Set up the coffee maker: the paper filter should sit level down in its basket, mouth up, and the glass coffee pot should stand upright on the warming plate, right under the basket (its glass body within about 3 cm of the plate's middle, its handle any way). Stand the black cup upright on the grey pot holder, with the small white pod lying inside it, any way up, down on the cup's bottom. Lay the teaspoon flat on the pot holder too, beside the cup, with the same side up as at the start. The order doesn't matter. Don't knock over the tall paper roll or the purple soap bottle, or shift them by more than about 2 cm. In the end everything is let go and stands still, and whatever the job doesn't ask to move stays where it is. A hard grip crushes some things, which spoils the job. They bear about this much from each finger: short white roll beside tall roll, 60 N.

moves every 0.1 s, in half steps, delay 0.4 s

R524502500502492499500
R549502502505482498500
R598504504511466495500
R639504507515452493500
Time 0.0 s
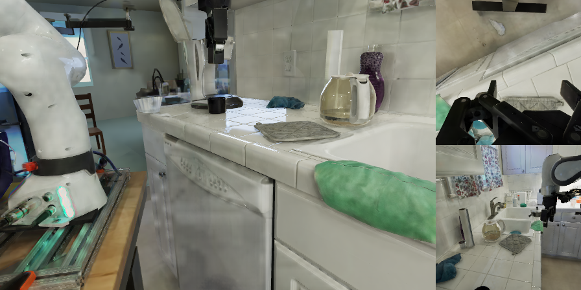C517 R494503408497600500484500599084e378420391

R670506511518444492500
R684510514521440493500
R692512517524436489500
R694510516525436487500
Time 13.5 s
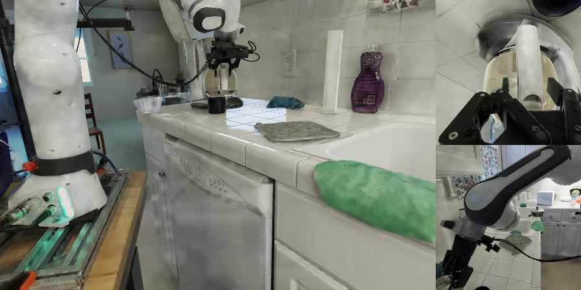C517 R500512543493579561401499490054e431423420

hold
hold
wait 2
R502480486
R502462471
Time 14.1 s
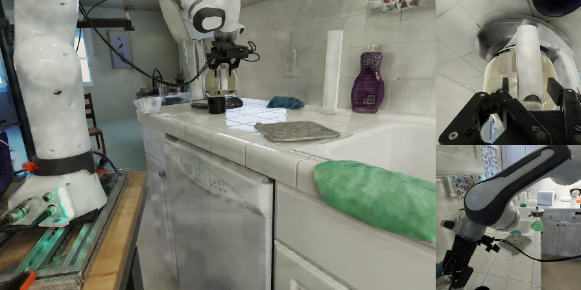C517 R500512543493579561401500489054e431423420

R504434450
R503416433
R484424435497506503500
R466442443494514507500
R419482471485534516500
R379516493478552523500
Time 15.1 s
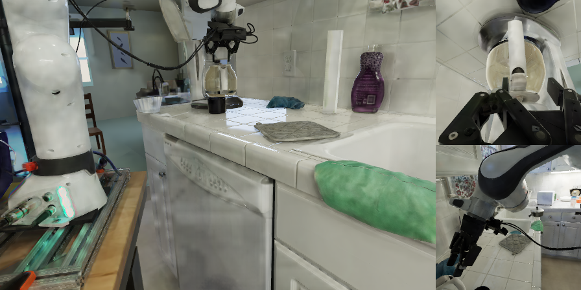C517 R497497535495580560400496497054e421418412

R361560479489542514494
R364558471492534510500
R363556463497528508500
R360554458499524507500
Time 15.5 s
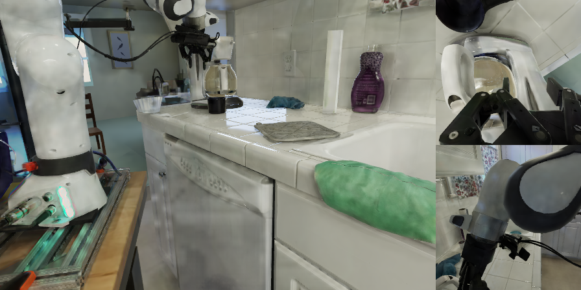C517 R472505539498586552404483524050e412417410

R371548457502518505500
R384542458504516505500
R416530465503512503500
R442522473503510501500
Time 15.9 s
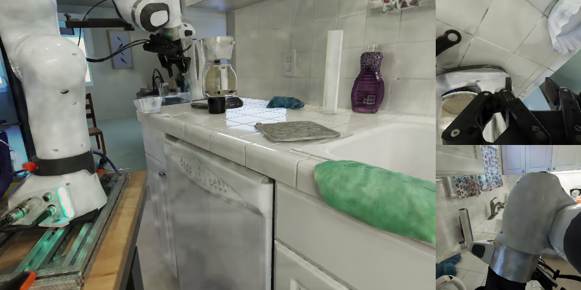C517 R449514536498587548410477537047e404416407

R471510485502508499500
R490504493502508499500
R497500499502508499500
R499500503502508499500
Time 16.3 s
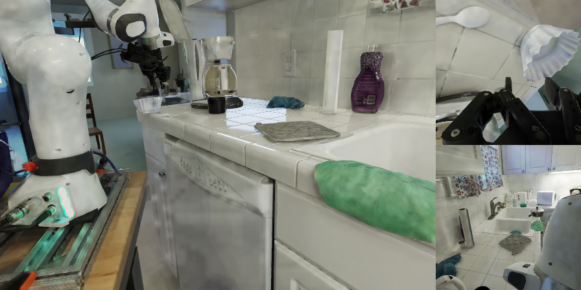C517 R432520531497587550413473541047e397416402

R497500503502506499500
R497500503502506499500
R497500503
hold
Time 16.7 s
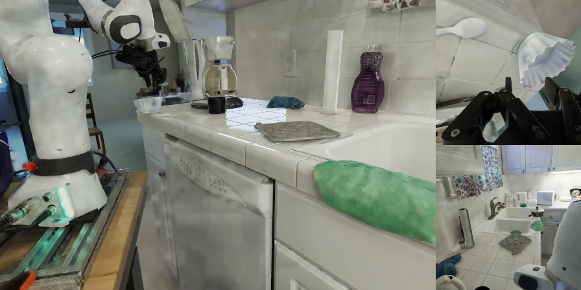C517 R430521529497587550413473542047e396416400

hold
hold
R504502500
R504502498
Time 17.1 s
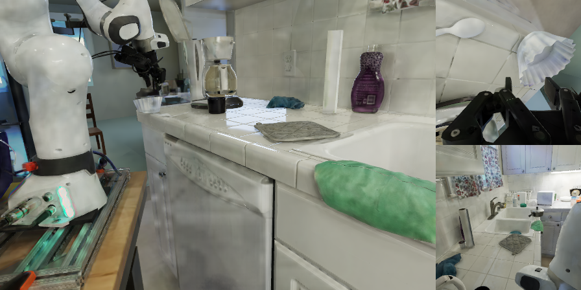C517 R429521530499586551414473543047e395416400

R504502498
hold
hold
hold
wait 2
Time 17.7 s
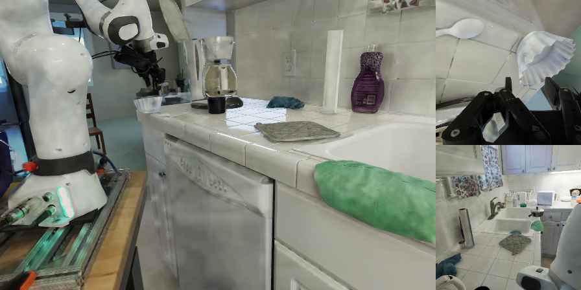C517 R429521530499586551414473544047e395416400

R500518511500498500495
R502538523498498501495
R500558535499498503493
R501576546
R500572548
R500560548
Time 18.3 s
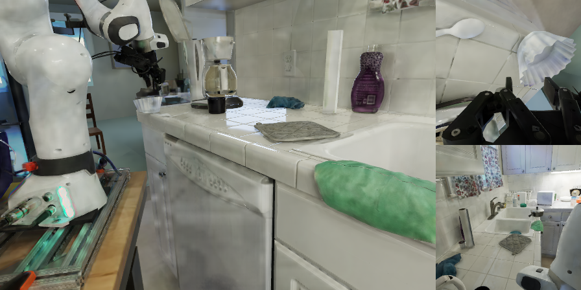C517 R429522530499586551414473544043e396416401

R501538541
R501520532
R501508526
R498502521
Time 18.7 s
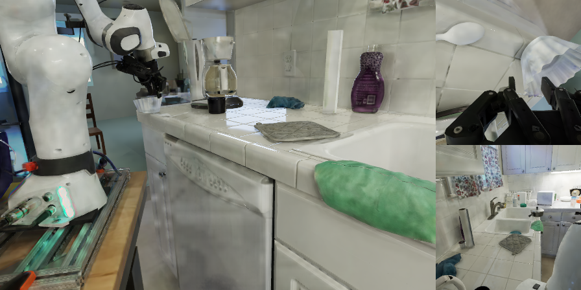C517 R429531533500587550414474544038e402416408

R499502518501500502462
R498502516501500502462
R499504513501500502465
R500506509501500502474
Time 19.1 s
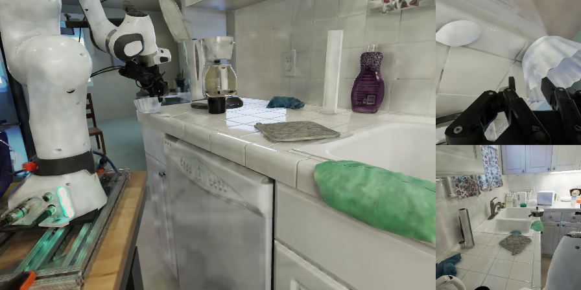C517 R429534535499587550414473544038e405417412

R501504506500500500483
R501502502500500500491
hold
hold
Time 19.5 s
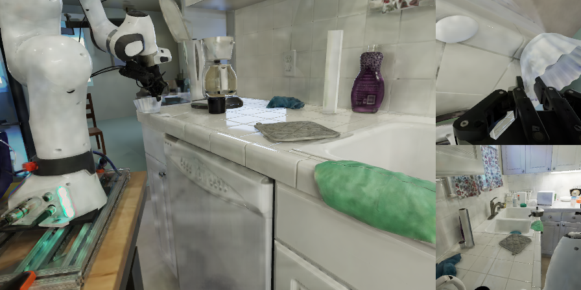C517 R429534537498586551414473544013e406417413

hold
hold
hold
hold
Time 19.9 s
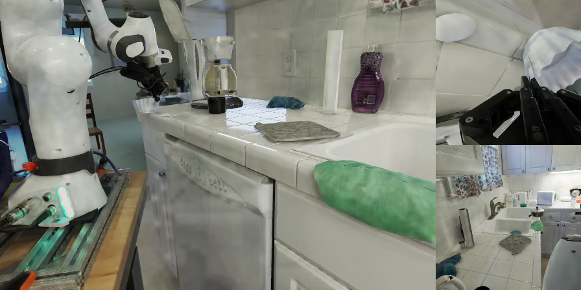C517 R429534538498586551414473544002e407417414

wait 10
R498502496
R500480496
R501458497
R515424493
R528396490
R544374487
R555362486498496501498
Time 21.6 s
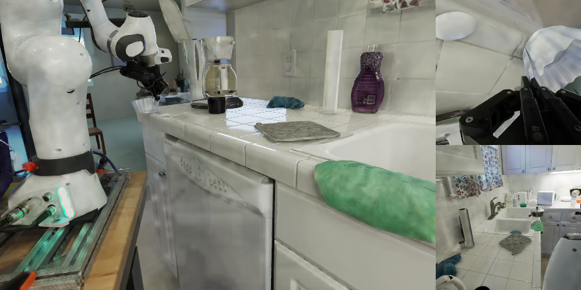C517 R429532538499586551414473544002e405417412

R563350485
R567344483496494502498
R571340483496492500498
R574338484497492499498
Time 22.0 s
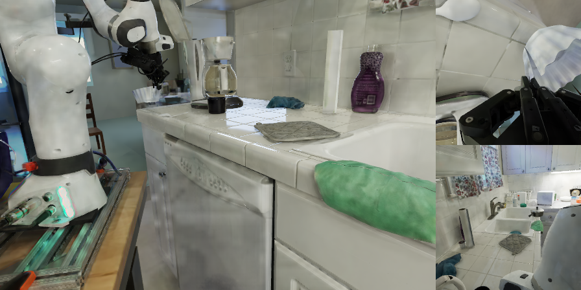C517 R433519537499586552415472544002e400416405

R578340487497492499498
R578342489496492502498
R584346493496494502498
R591348496496498502498
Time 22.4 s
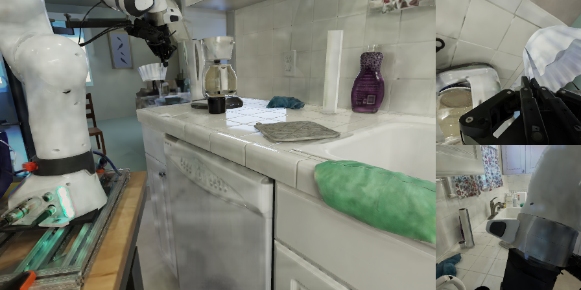C517 R443496534499585552414472544002e394416397

R601352505496508502498
R607358513496516502498
R620376532495534504498
R631394546495550504498
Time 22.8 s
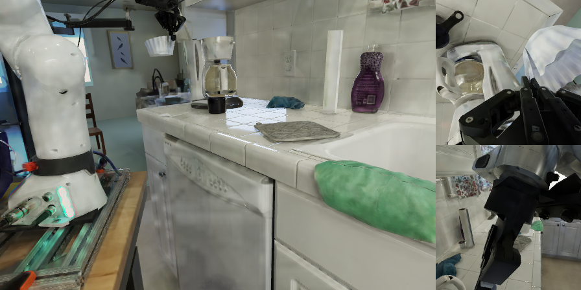C517 R454472531499585552414472543002e393416394

R629436563496566506498
R621474575498576505498
R608510583499582507498
R604530589502586505498
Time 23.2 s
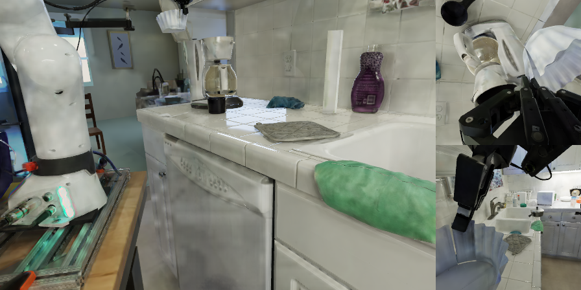C517 R469450530507585552420474554002e397416398

R597546588504584505498
R593554585506580504498
R577570573506562504498
R558584560504546505498
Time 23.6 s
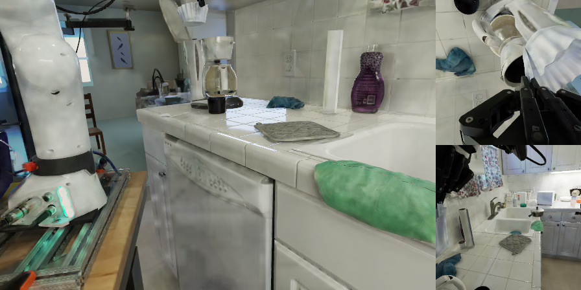C517 R485445536526586543447475581002e407416407

R537578543502526505498
R522562530502514504498
R514534522
R509518516
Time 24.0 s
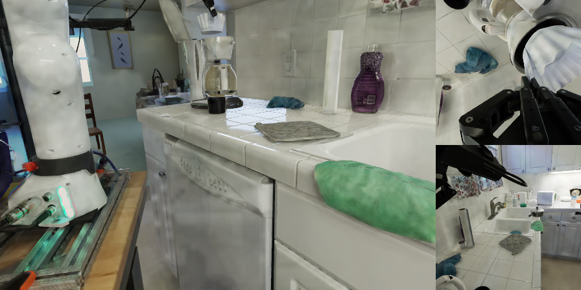C517 R496454545542585532482473595002e418419416

R508510512
R506508513
R508508512
R508510512
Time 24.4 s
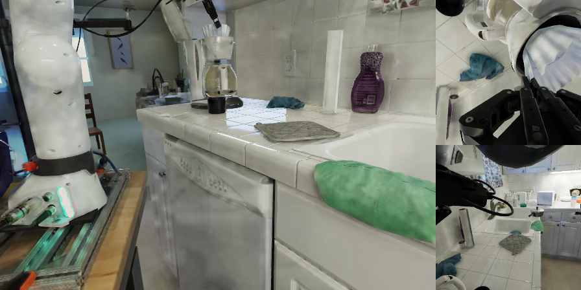C517 R499463548542586529492472596002e423421420

R508510512
R507508510
R505504506
R504500505
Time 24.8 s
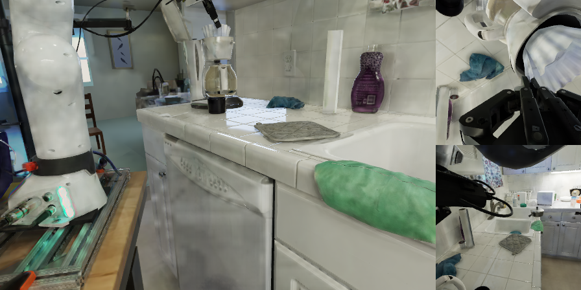C517 R499463548542586529492472596002e423421420

R502496504
R501494502
R500496500
hold
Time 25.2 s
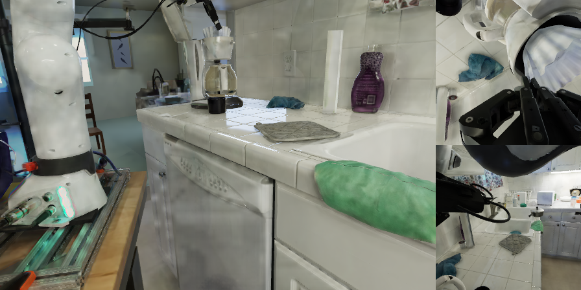C517 R500465549543586529491472596002e423421420

hold
hold
hold
R500512496505496502498
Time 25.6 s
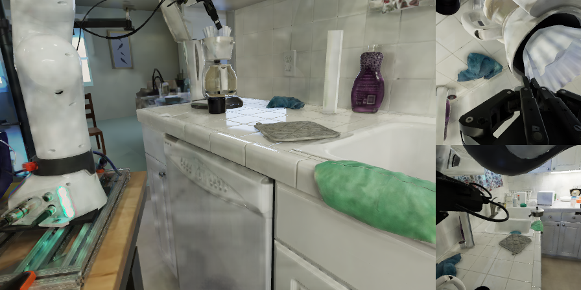C517 R500464549543586529491472596002e424421421

R502524495511494504498
R501532493511492504498
R500538485506494504498
R497526479503494501498
R493514479
R491504480
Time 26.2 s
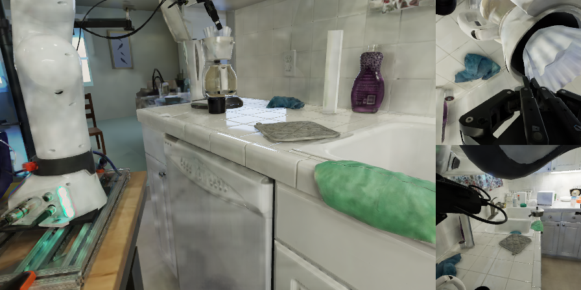C517 R500465551542585532491469595002e424421421

R491500480
R493498479500496500514
R493500479500496500514
R494502481500496500512
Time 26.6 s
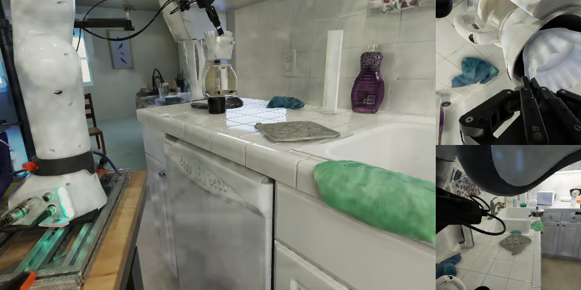C517 R501469551541585534490467594002e424421420

R494502487
R495504494
R496502500
R497502503
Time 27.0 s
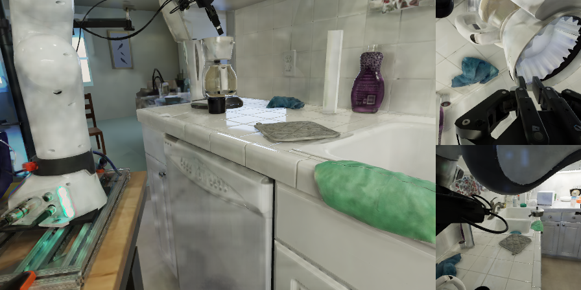C517 R501469550541585534489467594014e423421419

R500500504
R502500505
R502500505
R502500505
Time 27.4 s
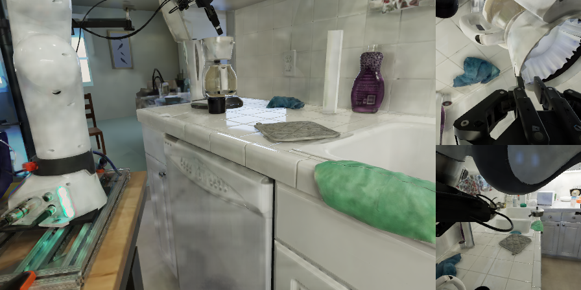C517 R500469548541585534488467594016e421420418

R502500505
R502500505
R502500505
R502500505
R502500505
R502500505
R502498504
R502498504
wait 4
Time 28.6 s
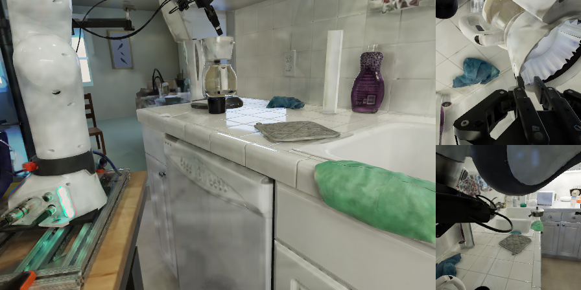C517 R500469548540585535488467594016e422420418

hold
R491484491
R484466483
R472464471497504503500
R461468456495506504500
R445510432490516511500
R435552413484522518500
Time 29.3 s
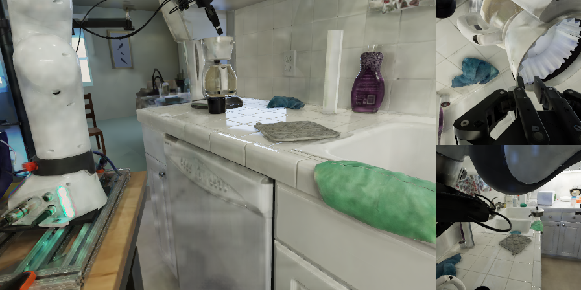C517 R500468549540584535488466593016e422420418

R428598399482532523505
R427626391481538526505
R428638388481540526506
R428642388481540526500
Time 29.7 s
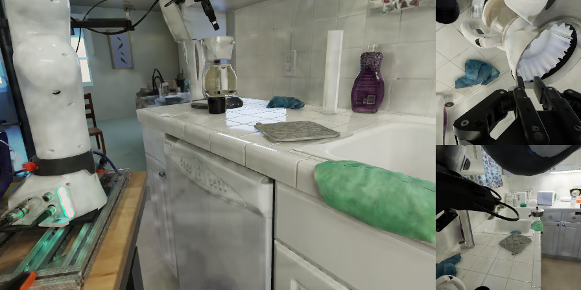C517 R495466545537587532493468594016e418419416

R428640388480540524505
R428638388480540524500
R425634391481538522505
R423632392483536521500
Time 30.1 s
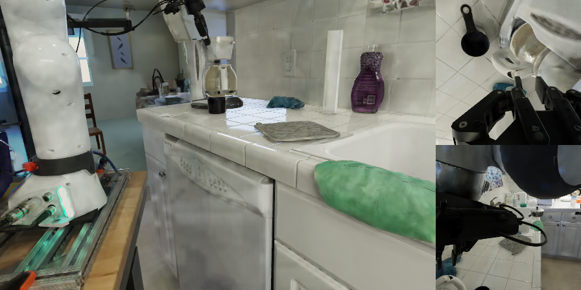C517 R486483535529593521508476597022e415418413

R419630394484532518506
R416628397486530517500
R421614408490524511507
R426602419493520508500
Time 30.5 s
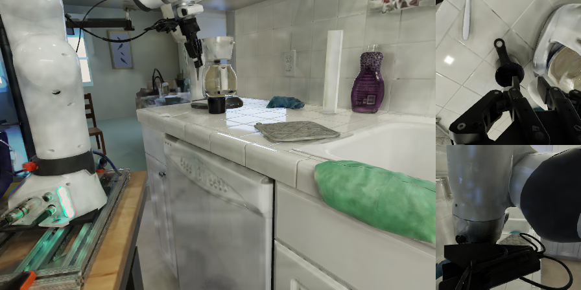C517 R476504523518598508526487596028e412417412

R441574437497516503505
R455552448498512501500
R472526462501510497500
R485510472500510496500
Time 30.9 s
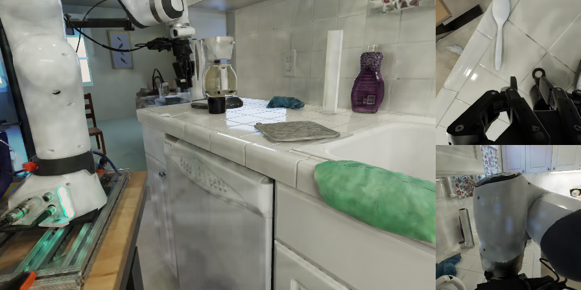C517 R464523512508600499536499593035e411417411

R490500478502510495500
R494498481502510495500
R494498481500508496500
R492500482501508497500
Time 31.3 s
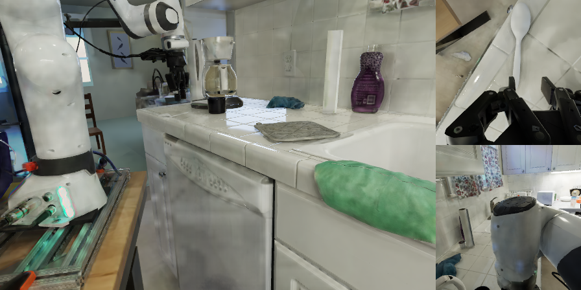C517 R459532507505600497538501592038e409417410

R493500484501506497500
R497500488
R501500493
R503500497
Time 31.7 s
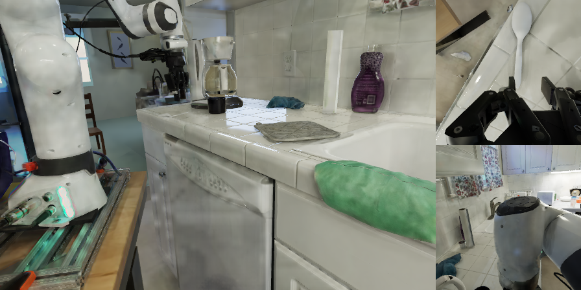C517 R458532506506600497540501592038e408416409

hold
hold
R500502504
R500502504
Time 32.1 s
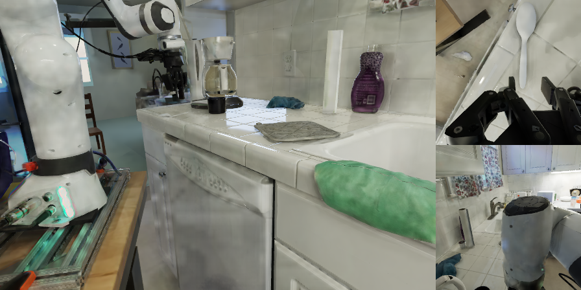C517 R457532504507600497542500591038e406416408

R498502505
R500502504
R500502504
R500502504
R500502504
R500502504
R502500504
hold
R502498504
hold
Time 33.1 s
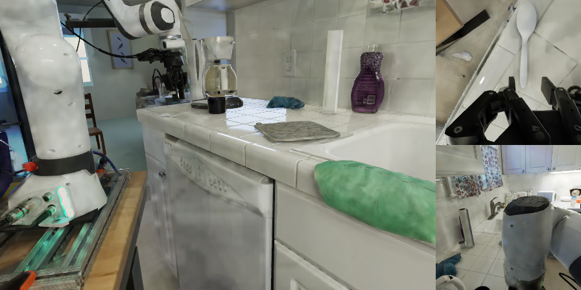C517 R457532504507600497542500591038e406416408

hold
hold
hold
hold
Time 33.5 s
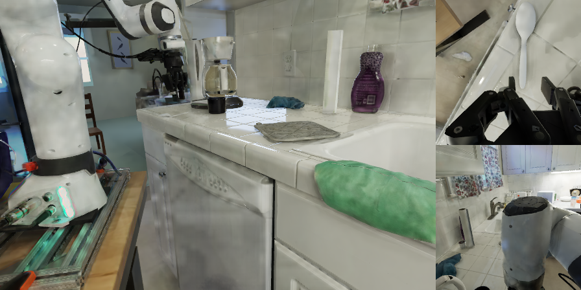C517 R457532505507600497542500591038e406416408

R502522495
R504544494
R507568492500500500494
R511588491499500498494
R512582488498502496492
R512568488
R511540491
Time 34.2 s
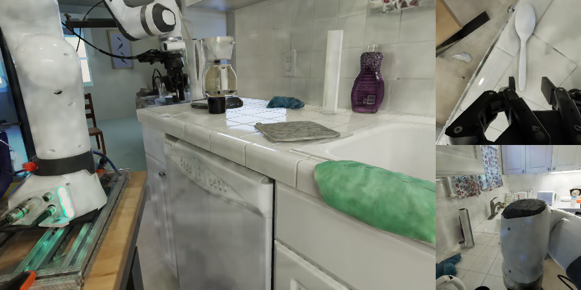C517 R457534505506600498542500591038e408416409

R512520492
R512506492499502494500
R512500492499502494500
R510500493499502494500
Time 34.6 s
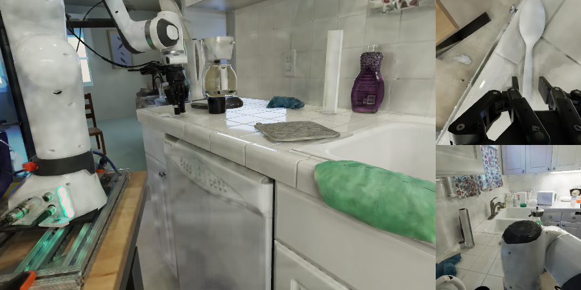C517 R457545505504600497541501591030e413418413

R510500493499502494500
R508500494500502496470
R506500493501502497470
R502502495501500497473
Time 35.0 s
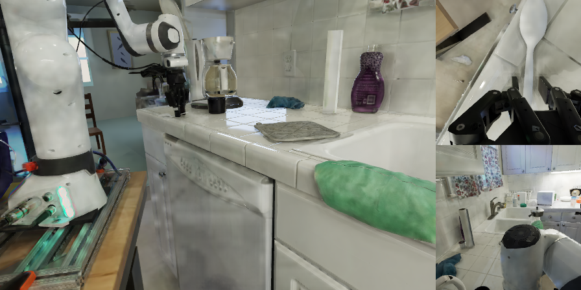C517 R458547505504600497541501591030e415418414

R499500494501500497482
R496500495499500498489
R496500495500500500489
R496500495500500500489
